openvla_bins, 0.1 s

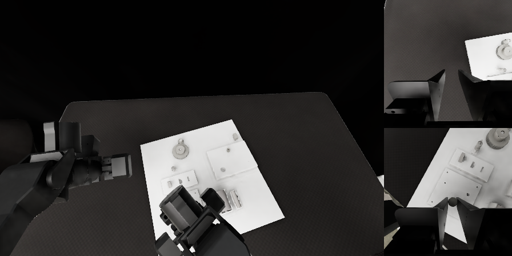R -18 250 491, -25 26 93, 72 -59 36, 13. L -252 117 513, -3 14 99, 99 -13 4, 26. Camera 605, -3 -55 -84

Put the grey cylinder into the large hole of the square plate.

128 128 129 128 127 130 0 128 128 128 128 128 128 82
